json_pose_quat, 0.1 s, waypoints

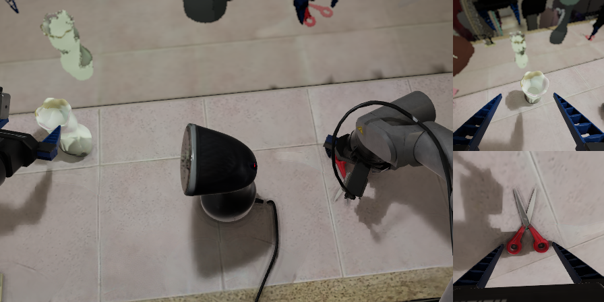R 459 -348 18, 7 -4 -100, 45 89 0, 101. L 530 320 219, 75 -20 -62, -27 -96 -1, 101. Camera 144 -16 983, 36 -4 -93, -11 -99 0
{"right": {"position": [0.459, -0.348, 0.018], "rotation": [0.039, 0.230, 0.972, -0.010], "gripper": 0.101}, "left": {"position": [0.530, 0.320, 0.219], "rotation": [0.054, 0.893, -0.124, 0.430], "gripper": 0.101}}

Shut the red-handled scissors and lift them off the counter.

{"right": {"position": [0.459, -0.348, 0.014], "rotation": [0.040, 0.228, 0.973, -0.009]}}
